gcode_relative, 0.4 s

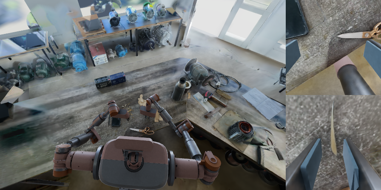R 488 -59 28, 0 0 -100, -21 -98 0, 24. L 391 143 171, 4 -18 -98, -12 -98 18, 78. Camera -128 -39 1388, 53 3 -84, 7 -100 1

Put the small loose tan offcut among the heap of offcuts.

T1 G91 G1 X1.3 Y0.0 Z-9.0 A0.0 B0.0 C0.0 S24.0
T2 G91 G1 X0.0 Y0.0 Z0.0 A0.0 B0.0 C0.0 S77.9
